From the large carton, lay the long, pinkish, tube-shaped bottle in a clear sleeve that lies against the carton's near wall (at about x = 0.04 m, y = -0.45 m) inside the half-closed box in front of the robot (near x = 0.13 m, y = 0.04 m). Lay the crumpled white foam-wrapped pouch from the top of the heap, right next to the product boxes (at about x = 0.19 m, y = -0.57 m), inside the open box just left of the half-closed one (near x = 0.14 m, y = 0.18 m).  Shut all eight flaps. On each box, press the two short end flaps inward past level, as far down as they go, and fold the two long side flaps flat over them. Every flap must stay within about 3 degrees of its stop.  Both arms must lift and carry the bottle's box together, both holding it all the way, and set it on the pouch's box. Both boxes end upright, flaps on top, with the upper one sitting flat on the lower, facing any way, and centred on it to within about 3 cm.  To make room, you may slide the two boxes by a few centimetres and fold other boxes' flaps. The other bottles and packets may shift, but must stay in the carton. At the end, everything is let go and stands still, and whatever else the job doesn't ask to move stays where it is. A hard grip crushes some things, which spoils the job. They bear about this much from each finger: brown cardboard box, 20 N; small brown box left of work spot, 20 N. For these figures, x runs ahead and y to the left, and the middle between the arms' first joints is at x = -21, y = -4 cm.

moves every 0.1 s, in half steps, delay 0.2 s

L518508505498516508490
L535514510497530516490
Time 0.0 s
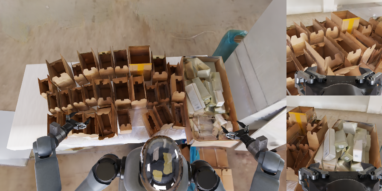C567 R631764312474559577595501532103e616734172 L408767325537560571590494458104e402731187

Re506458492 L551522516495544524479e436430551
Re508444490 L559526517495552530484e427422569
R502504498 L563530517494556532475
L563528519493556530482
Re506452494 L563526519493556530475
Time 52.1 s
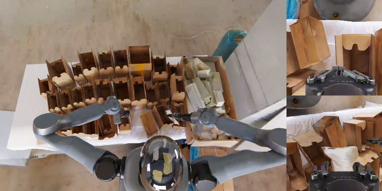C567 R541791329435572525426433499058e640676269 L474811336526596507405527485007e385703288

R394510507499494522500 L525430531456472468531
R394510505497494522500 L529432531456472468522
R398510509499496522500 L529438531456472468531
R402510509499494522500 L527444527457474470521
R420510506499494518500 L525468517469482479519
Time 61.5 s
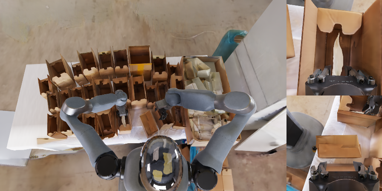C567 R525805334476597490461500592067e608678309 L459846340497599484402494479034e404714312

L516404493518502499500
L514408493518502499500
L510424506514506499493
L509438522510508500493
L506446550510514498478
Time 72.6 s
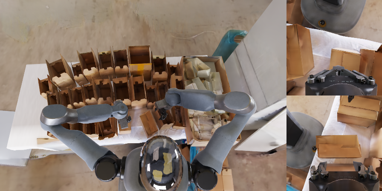C567 R525805334476597490461500592067e608678309 L471822322507600498408505462000e392701298

L536510502493436488500
L540510498491436488500
L538510498491434488500
L538510500493436488500
L538510496493436488500
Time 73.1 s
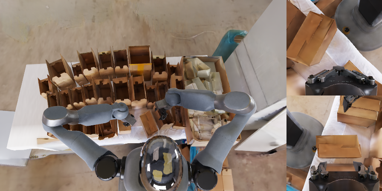C567 R525805334476597490461500592067e608679310 L482824323519598499448509415000e391707299

R498524498 L540508494491436486500
R498546498500500498500 L538510492491438486500
R500580492500500494500e470538533 L532508501494438492500e534456540
R500600494502500492500 L532508497494438492500e519500523
R504588490502500494500 L532506497496448490500
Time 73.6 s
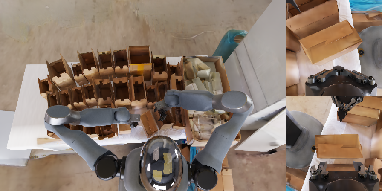C567 R524814334477597491461499592067e606683313 L492826323529595507509505400000e393709301

R504568494 L530506491494458490500
R502534498 L516504493496478494500e508506510
R502512498 L506502496e508490510
hold
hold
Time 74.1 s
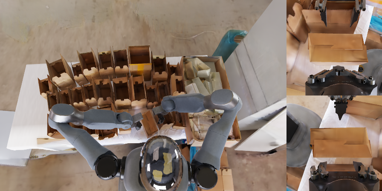C567 R525828332480598492461500592067e600692318 L498827322531594513538500407000e396712304

hold
R498526500 L502524498
R498552498 L504550498
R500562494 L500564496498498502500e538508540
R498558496 L500560500e544500544
R490534494 L506534510
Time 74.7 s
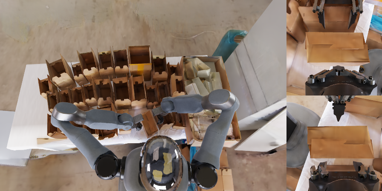C567 R524836332480598492461499592067e599696320 L499835321532594513538500408000e399713308

R484514491 L513514511
R488502497 L512504507e523490519
R492500496e502512500 L504502504e515488513
R492498496e504510500 L504498506
R492498496 L504498506
